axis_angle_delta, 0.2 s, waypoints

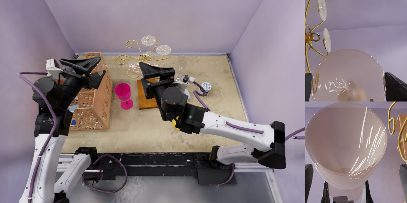R 259 37 404, 96 27 0, 0 0 -100, 86. L 278 205 423, 93 -37 3, -6 -6 100, 70. Camera -112 11 859, 48 -1 -88, 0 -100 0

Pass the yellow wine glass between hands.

right position: -3.8 -2.8 0.5; rotation: 0.47 -0.51 -0.72 0.5; gripper: 8.7
left position: -0.1 1.3 0.1; rotation: -0.68 0.47 -0.57 0.3; gripper: 5.4
